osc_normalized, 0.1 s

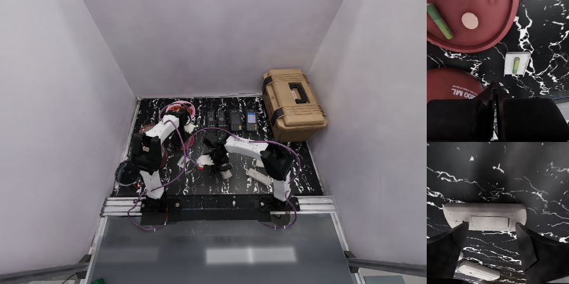R 208 -13 40, -13 17 -98, 90 44 -4, 72. L 291 227 71, -4 2 -100, -52 -85 0, 0. Camera -179 32 952, 50 0 -86, -1 -100 0

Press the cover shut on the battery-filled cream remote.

[0.001, 0.002, 0.005, 0.006, -0.006, 0.003, -0.56, 0.000, 0.000, 0.000, 0.000, 0.000, 0.000, 1.00]
